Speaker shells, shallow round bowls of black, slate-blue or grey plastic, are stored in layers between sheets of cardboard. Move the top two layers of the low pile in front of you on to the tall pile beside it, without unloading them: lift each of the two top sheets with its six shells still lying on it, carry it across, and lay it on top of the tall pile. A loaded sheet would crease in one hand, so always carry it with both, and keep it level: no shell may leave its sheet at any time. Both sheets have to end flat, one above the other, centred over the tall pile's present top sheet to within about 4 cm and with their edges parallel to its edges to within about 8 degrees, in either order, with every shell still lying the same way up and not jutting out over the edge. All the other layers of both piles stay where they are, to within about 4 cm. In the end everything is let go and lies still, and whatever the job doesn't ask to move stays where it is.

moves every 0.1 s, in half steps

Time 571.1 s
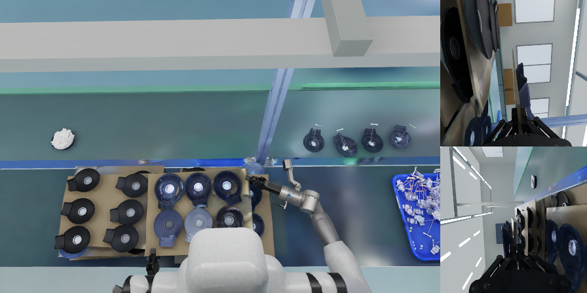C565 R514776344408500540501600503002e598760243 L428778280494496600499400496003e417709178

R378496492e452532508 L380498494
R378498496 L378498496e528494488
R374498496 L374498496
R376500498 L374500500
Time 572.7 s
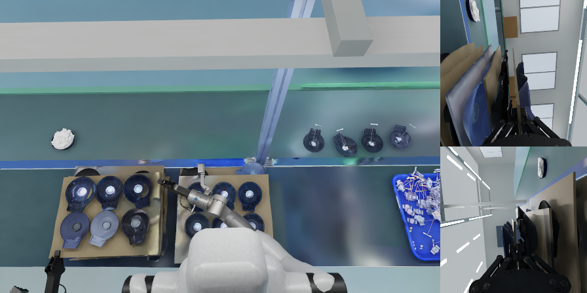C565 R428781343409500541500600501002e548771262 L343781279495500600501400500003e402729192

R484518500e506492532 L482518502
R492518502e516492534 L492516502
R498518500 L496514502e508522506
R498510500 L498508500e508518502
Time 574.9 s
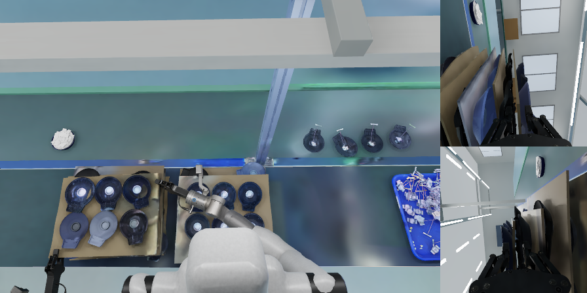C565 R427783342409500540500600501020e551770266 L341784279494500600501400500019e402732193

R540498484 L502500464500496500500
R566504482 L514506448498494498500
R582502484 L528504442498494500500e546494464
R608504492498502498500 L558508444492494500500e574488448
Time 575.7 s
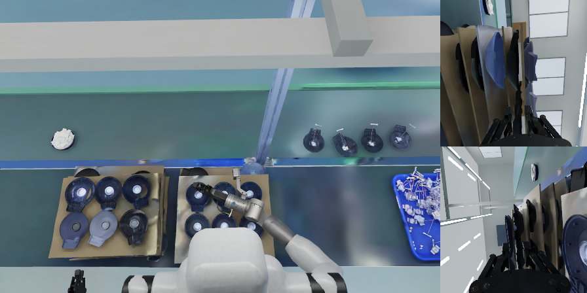C565 R469783339409500541500600500020e584767255 L367788261489507599500400507019e426726178

R636502499 L616526494498506498500e586510484
R634500499e576462458 L612522502502504498500
R634502499500502496500e568460458 L614526504502506498500
R636502499 L616528500
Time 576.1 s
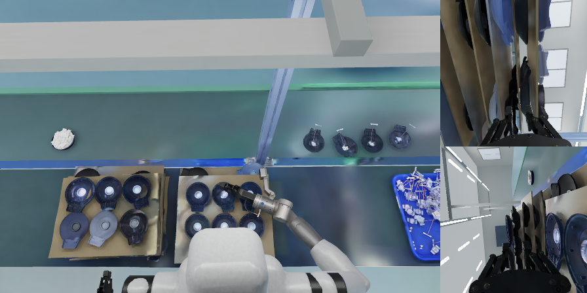C565 R493783338409501541501600500020e598760248 L387792261493507599500400507019e440727176

R636504499 L614526500500504498500
R636506499 L616528500500506498500e532478494
R638508499498504496500 L614528500500506498500e518476494
R630518495498504496500 L620530498498506498500
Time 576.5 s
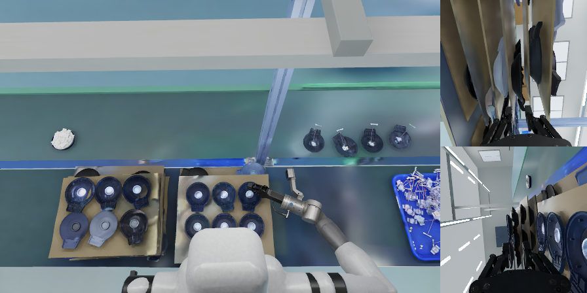C565 R523783337409501542502600500020e612748244 L413799261497508600501400508019e448723175

R622526490e528464482 L618528498498506498500
R616536486e518476486 L612524500e512490498
R614540484 L606524500500504498500e500492498
R592554486 L602524498500504496500
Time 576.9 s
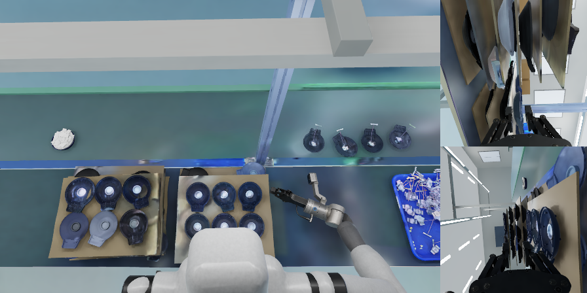C565 R546789334409502542502600500020e616743242 L435804261500508600501400508019e452722175

R572564490496502496500 L588522498502498498500
R538570496 L582520502e510512504
R514574502 L580520502502496498500e498514504
R498562504 L564514500
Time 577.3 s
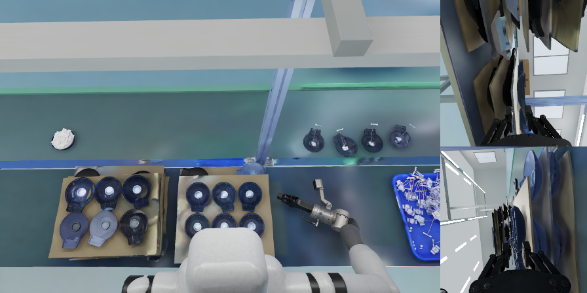C565 R553804332410504542504600499020e612747245 L451808260498507600501400507019e455724176

R498548506 L544510502
R500524504 L520506502e488508500
R500506504 L508502502e482506500
L506500502
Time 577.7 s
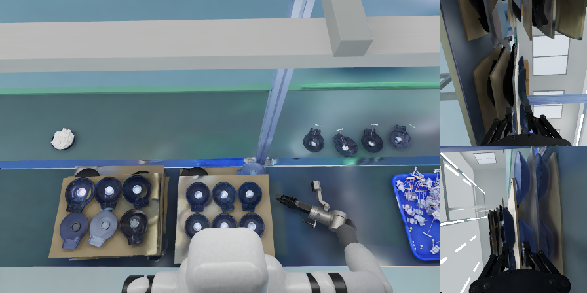C565 R553808333410504543504600499020e609751248 L455809260498507600500400507019e454725176

L504502502
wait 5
R490504514502498502500 L500504516508494500500
R478508526504494506500 L498508532516490500500
R468504530502494506500 L500506538512494500500e480542514
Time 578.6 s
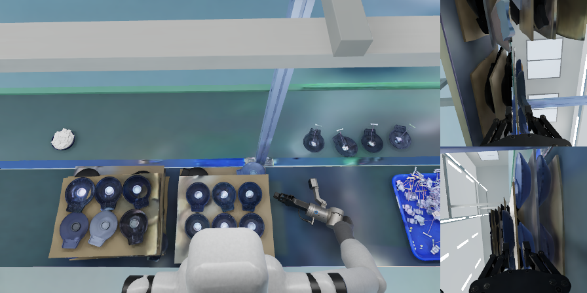C565 R550809336409501541501600500020e606753252 L454810264494501600500400501019e455730178

R468504530 L500504534e462524506
R470502520 L506500530
R470500512 L502498532
R470498512 L498498530e468514504
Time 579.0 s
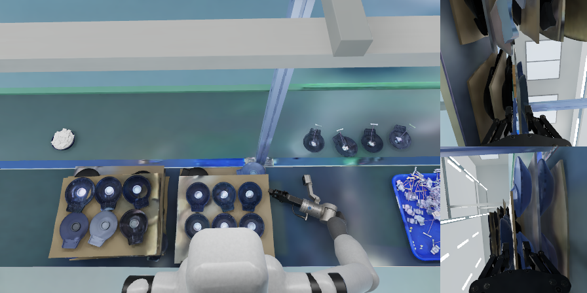C565 R544810340408501540501600500020e603755255 L454811270493501600501400501019e450733179

R472496512 L498496528e456514504
R480496508502500502489 L506496520502502498491
R488498506502500502489 L504498512502500498491
R494500504500500502483 L500500506500500500484e478508504
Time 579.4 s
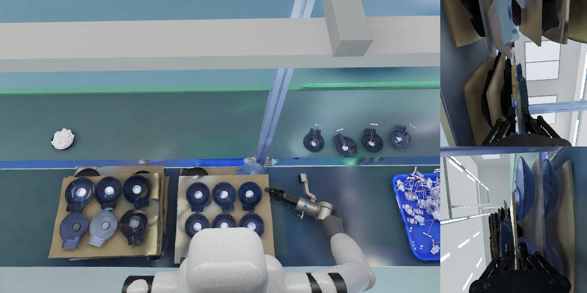C565 R541810341408500540500600500006e602757256 L454810274493500600500400500008e445735179

R498500500500500500489 L500500502500500500489e478504502
L504498502
L504500500
L504500500
hold
R500494498 L504492500
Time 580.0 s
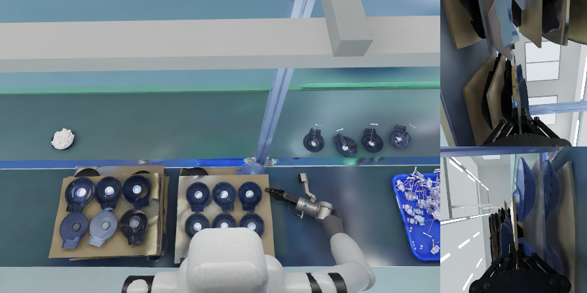C565 R541810341409500540501600501002e602756256 L454810274493500600500400500002e442735179

R498486498 L504484500
R498470498 L502468500
R498458500 L502456500e462474490
R498470498 L502470500e464486496
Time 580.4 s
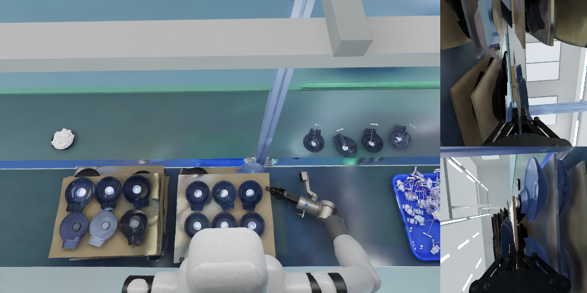C565 R541805341409501540501600500002e604755253 L454805274493500600500400500002e439732178

R498488498 L502488500
hold
R496498500
R496498500
R498496500
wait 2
R498480502 L500482504
R498462506 L500466506
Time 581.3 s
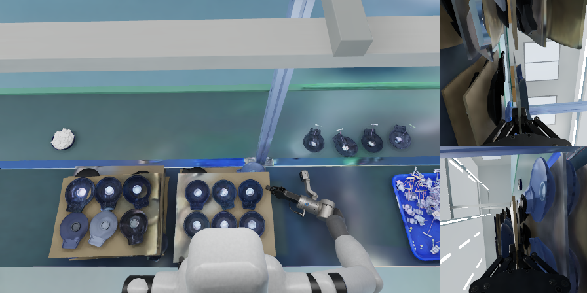C565 R540801342409500540501600500002e606753252 L454802275493500600500400500002e437729177

R498432510504498500498 L500438512504500500499
R498408512 L500416514e464450490
R494392514506500500498 L496402518504500500499e454440490
R494390514506500500498 L494398518506502500499
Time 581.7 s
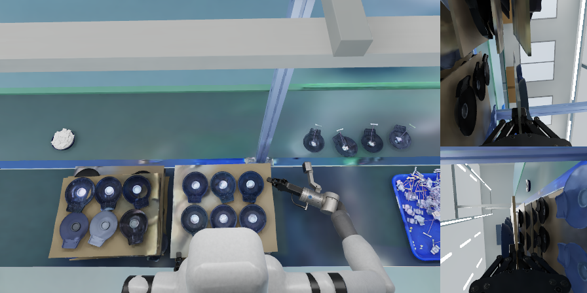C565 R540782345409499541500600503002e611749249 L453785278493497600500400497002e430719175

R460402518506498500498 L462412520
R428418522506498498498 L432428524504500500499
R400442516 L400452520
R384462512 L386472516e402466534
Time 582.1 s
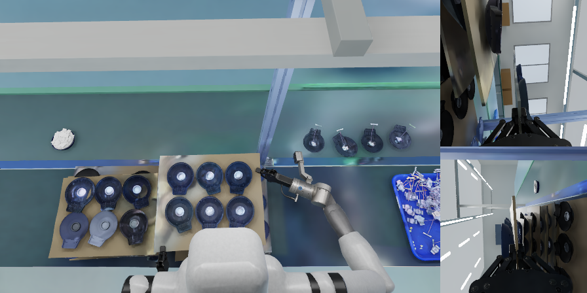C565 R524768349408499540501600506002e610750250 L437772282492495600499400495002e419708178

R376482502 L378486504
R378490500502498502498 L390500502508502504499e336496617
R430496498 L440510500506506504499e442498552
R476496496 L480502502504502504499
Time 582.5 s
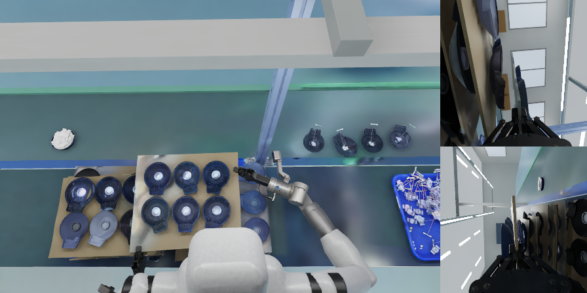C565 R505767350408498540501600506002e602756253 L419772282491492599500400492002e393707194

L500496504
L500496504
L500496502
L500496502
L500496504
L500496504
L500496502
R494492502502500500498 L496494508
R492484506504500500498 L494490512504502502499
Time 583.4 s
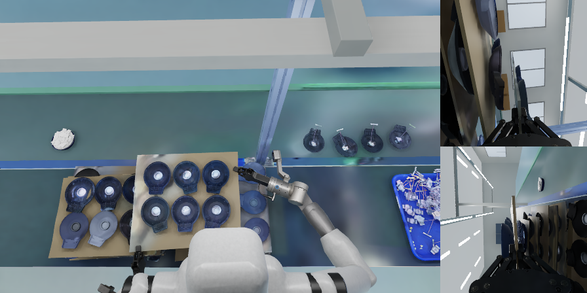C565 R505766350408498540501600507002e602757254 L419772282491491599500400491002e393707193

R482480508506498500498 L486490514506502502499e526502476
R476482508506498500498 L480494514508500500499e536506466
R462490502 L466496510
R454498498 L456496506
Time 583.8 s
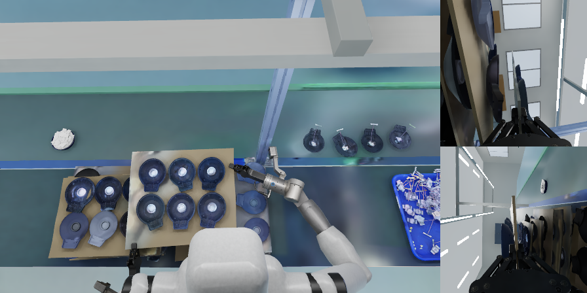C565 R500763352408497540501599511002e599758256 L414771284491487599500401487002e399707189

R436502492 L440496500e608500424
R422504488 L428496498e612502424
R402510478496496502498 L400488488496496506499
R396514478494496502498 L396490488492500504499
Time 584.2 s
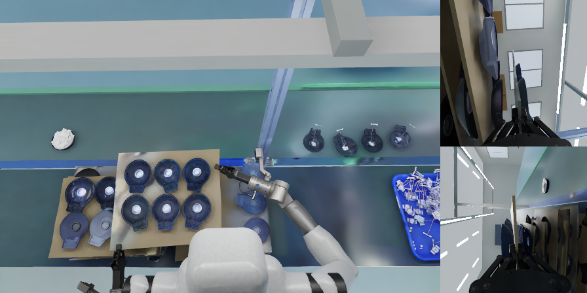C565 R485764351409497540501600509002e590763258 L399771283492490599499400490002e414707179

R388522472492494500498 L388492482492500504499
R384528472490496500498 L384496482490502504499e504508498
R376526476492496500498e408532504 L378498484492500504499e496522504
R372522478494496500498e400528508 L372496486496498504499
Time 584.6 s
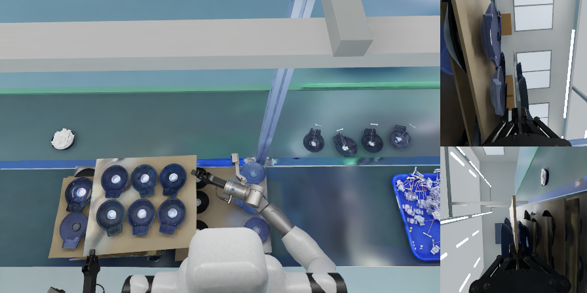C565 R461769347408499539501600505002e575769261 L376771279493497600500400497002e415709179

R372514482494498502498 L372498492
R372514484494498500498 L372496496498498502499e472550522
R386510488 L388496496e488560518
R400508488496496500498 L402492496500498502499
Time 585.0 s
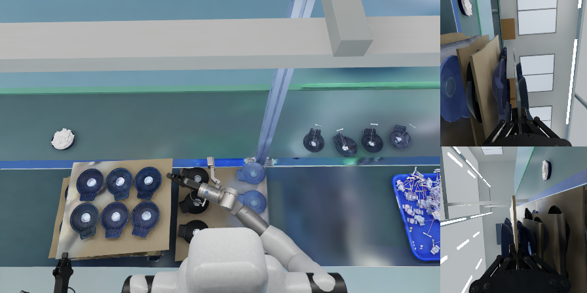C565 R437771346408500539501600501002e558771264 L353772276493499600500400499002e409718183

R428516490 L428502502
R450520492e480490530 L448508504e490550520
R468526494e496490530 L468516504e506554514
R476524492 L476512504
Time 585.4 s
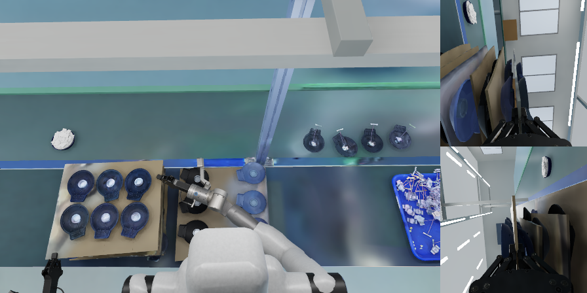C565 R429775345408500539500600501002e553769269 L344775276493500600501400500002e406725187

R486520492 L486510502
R492518494 L494510502
R496512494e510494516 L498504504
R496508494e510494514 L498498504e504510502
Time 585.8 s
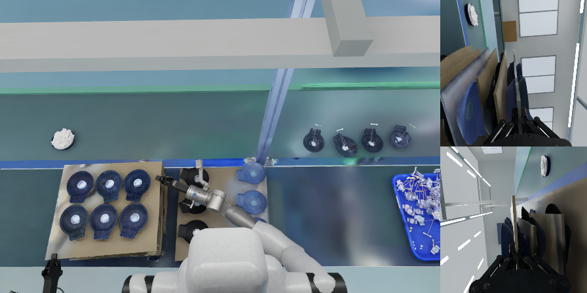C565 R428777345408500539500600500002e552768271 L343777276492500600501400500002e405727188

R498506494 L498498504e504508500
R498506494 L498498502
R498508494
R498508494 L498496502
R498506494 L498496502
R498506494
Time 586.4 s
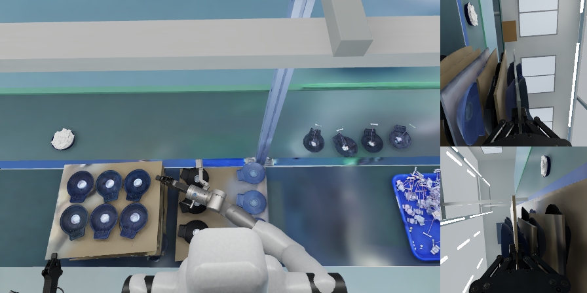C565 R428777345408500539500600501002e553768272 L343777277492499600501400499002e405728189

R498506494500498500514 L498496502500500500514
R498506494500498500506 L498496502500500500506
R498504496500500498515 L498496502500500500515
R504502506500502498511e506498508 L496498498500498502512
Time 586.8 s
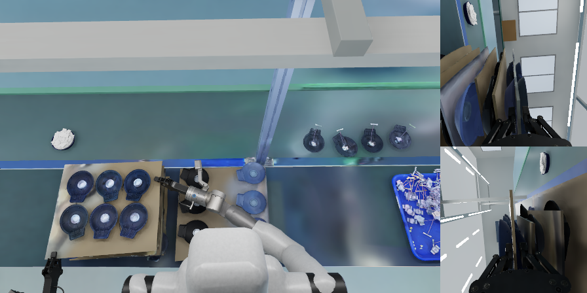C565 R427777344407500537501600501015e553768272 L343777277493499600501400499015e405728189

R504500504500502500509e506496508 L498498498500498502510
R502500504
hold
hold
hold
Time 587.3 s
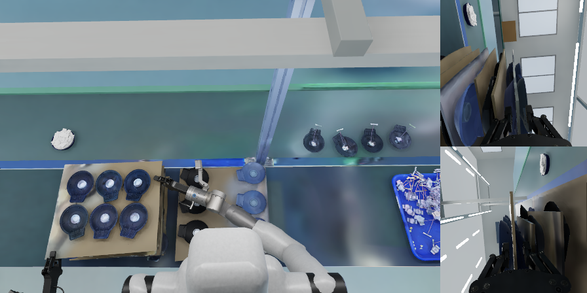C565 R427777344407500538501600501020e554768272 L343776277492499600501400499021e406728188

R516500494 L500500482
R532500488 L502500466500496500500
R550502480500500500506 L508502450498492498505
R560498476500500500506 L516498442496490498505e548496470
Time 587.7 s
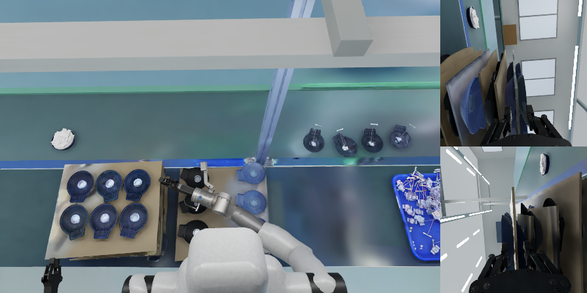C565 R434777341407500538501600502024e561769269 L344777270489500599501400500024e410726185

R568496472498500500520 L528492440492488498521e572486458
R570490470498500500517 L538486442490484498518
R556492478500500500517 L534486456490488500518
R538494484500500500509 L526492468492492500509
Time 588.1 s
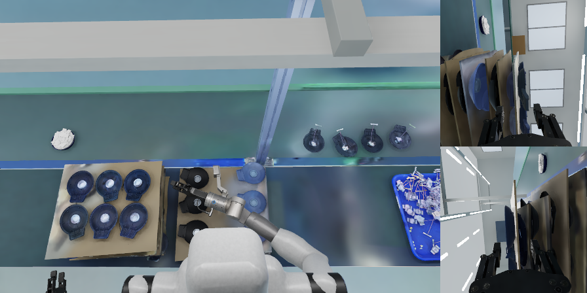C565 R446775337407500538501600501046e572769264 L350775259479507598499400507047e423722178

R518496492500500500505 L512494486498496500505e534506492
R506500496 L504498496e520516498
L500496504
hold
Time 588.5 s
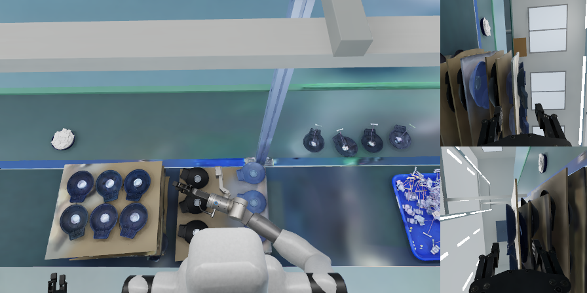C565 R448775336407500538501600501049e574769263 L351774258478508597499400508049e427722177

hold
hold
hold
hold
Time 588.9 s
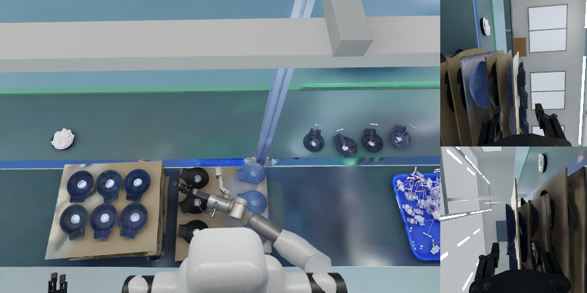C565 R448775336407500538501600501049e574769263 L351774258478507597499400507049e427722177

hold
hold
hold
hold
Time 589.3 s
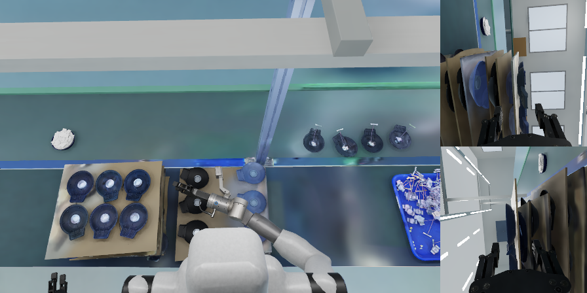C565 R448775336407500538501600501049e574769263 L351774258478507597499400507049e427723177

hold
hold
hold
hold
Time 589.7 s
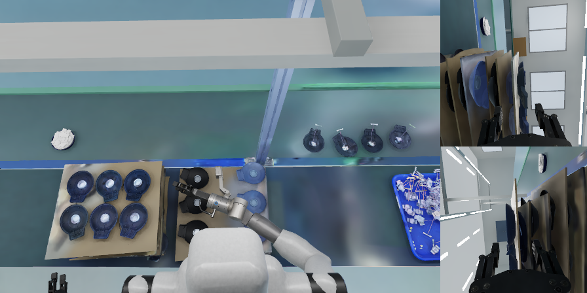C565 R448775336407500538501600501049e574769263 L351774258478507597499400507049e427723177

done
